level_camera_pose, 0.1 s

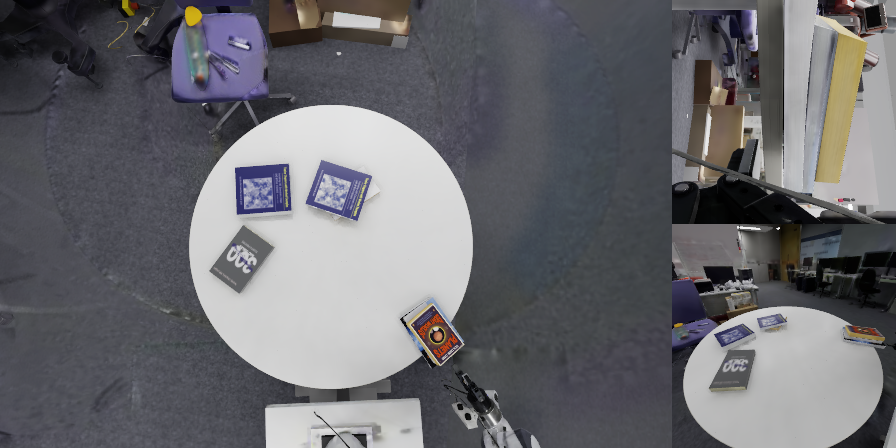R 482 1140 -454, -55 -1 84, 0 -100 0, 87. Camera 1168, 0 99 10, 100 0 0
R621785136445499584500400500087

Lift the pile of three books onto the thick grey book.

R616785142445500583500400500088
